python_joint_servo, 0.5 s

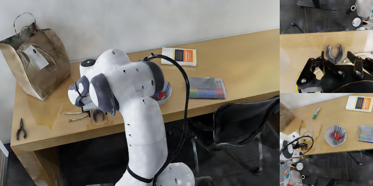R joints 13 25 8 -120 -5 144 17, 539 210 22, -2 0 -100, -9 100 0, 81. Camera -342 69 1101, 68 -6 -73, -10 -100 -1
arm.servo_j([0.226, 0.437, 0.142, -2.097, -0.085, 2.508, 0.305])
arm.gripper.move(0.081)

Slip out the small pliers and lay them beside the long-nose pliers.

arm.servo_j([0.234, 0.452, 0.132, -2.113, -0.098, 2.554, 0.322])
